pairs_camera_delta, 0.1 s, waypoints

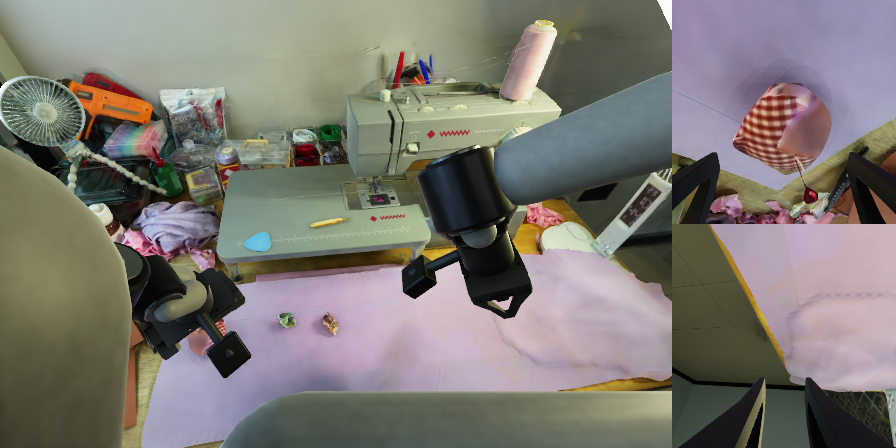R 226 107 446, 47 73 50, 11 -61 78, 25. L -214 159 528, -18 55 81, -71 50 -49, 82. Base. Camera 545, 0 -70 -72

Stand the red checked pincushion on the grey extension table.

R: position x=+0 y=+0 z=+1 rotation rx=+0.5 ry=-0.4 rz=+0.0 grip=+1 | L: position x=-1 y=+4 z=+8 rotation rx=-0.5 ry=+0.2 rz=+0.1 grip=+1 | base forward=+0 left=+0 turn_left=+0.1
